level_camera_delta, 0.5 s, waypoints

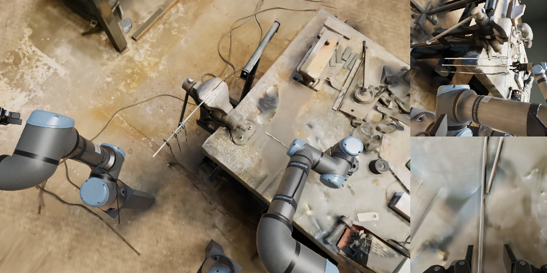R 532 1251 204, 3 100 -6, -55 -4 -84, 37. L -658 921 315, 87 50 0, 50 -86 -6, 88. Camera 1311, 0 96 26, 100 0 0

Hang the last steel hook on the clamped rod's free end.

R556506474507505502499 L500500500500501501500
